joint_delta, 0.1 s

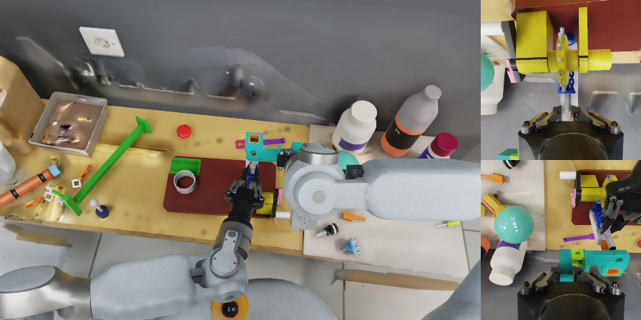R joints 26 31 -70 133 -45 -5 -85, 454 -217 246, 61 -20 -77, 30 95 -1, 20. L joints 17 -66 70 -106 122 7 63, 489 -130 142, 88 -42 -24, 43 90 -1, 16. Camera 84 -4 991, 45 -10 -89, -23 -97 0

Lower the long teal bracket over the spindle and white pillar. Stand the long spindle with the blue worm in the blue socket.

R500500500500500500500480 L497511507498493497485484
